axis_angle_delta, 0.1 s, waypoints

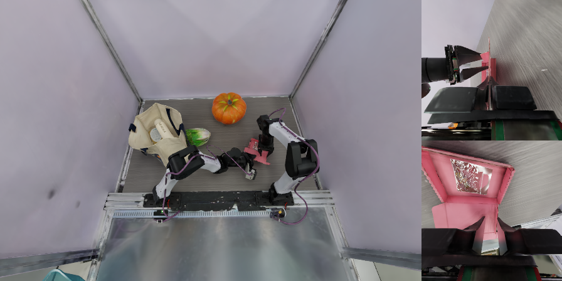R 244 -281 62, 0 -17 -99, -23 -96 16, 29. L 223 -218 63, 12 -94 -30, -47 21 -86, 1. Camera -170 16 951, 50 2 -87, -1 -100 -3

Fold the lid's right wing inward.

right position: 0.1 -0.9 0.2; rotation: -0.97 0.22 -0.12 6.2; gripper: 2.8
left position: 0.1 0.0 0.0; rotation: 0.18 0.98 -0.10 0.1; gripper: 0.0
